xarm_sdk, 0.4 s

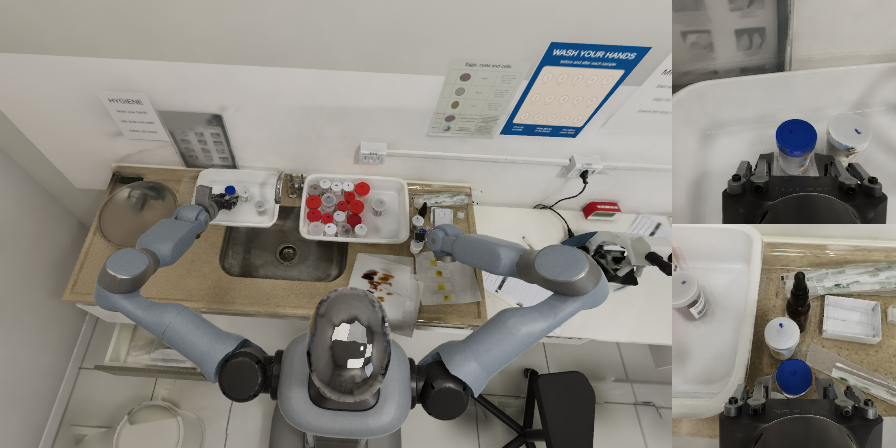R 530 -263 49, 49 2 -87, 4 -100 0, 47. L 665 446 15, 73 -14 -67, -19 -98 0, 45. Camera -110 22 1268, 48 2 -88, 6 -100 1
right.set_servo_cartesian([529.7, -263.4, 48.9, 179.8, -29.5, 2.3])
right.set_gripper_position(385)
left.set_servo_cartesian([665.2, 445.6, 15.4, -179.8, -47.7, -10.9])
left.set_gripper_position(374)

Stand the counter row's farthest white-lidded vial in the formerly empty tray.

right.set_servo_cartesian([525.5, -264.8, 64.5, 179.9, -30.1, 2.3])
right.set_gripper_position(387)
left.set_servo_cartesian([653.2, 447.3, 28.1, -179.9, -47.8, -10.8])
left.set_gripper_position(414)
